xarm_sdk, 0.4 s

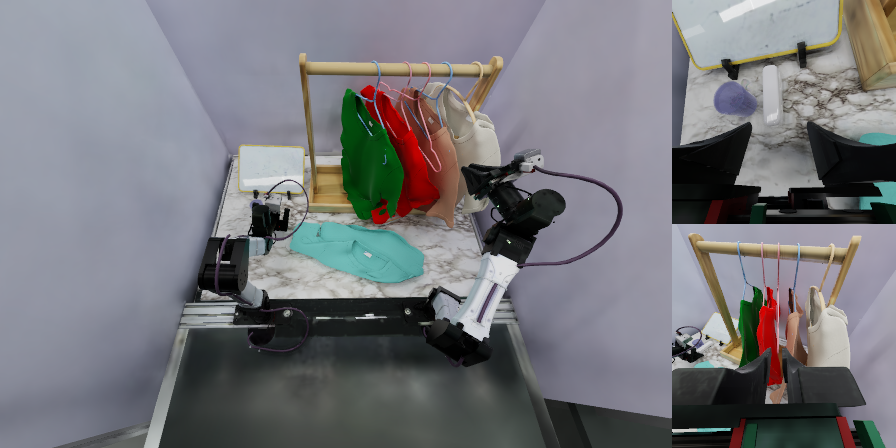R 281 -317 451, 92 37 15, 37 -93 6, 19. L 387 298 46, 89 -2 -46, -11 -98 -18, 90. Camera -165 44 952, 49 -1 -87, -2 -100 0
right.set_servo_cartesian([281.0, -317.2, 450.8, 21.3, -80.9, -179.4])
right.set_gripper_position(184)
left.set_servo_cartesian([386.7, 298.4, 46.3, -158.5, -60.1, -25.5])
left.set_gripper_position(850)

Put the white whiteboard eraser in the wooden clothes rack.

right.set_servo_cartesian([269.6, -322.6, 434.7, -9.2, -84.3, -147.3])
right.set_gripper_position(193)
left.set_servo_cartesian([386.9, 298.4, 46.6, -158.4, -60.1, -25.6])
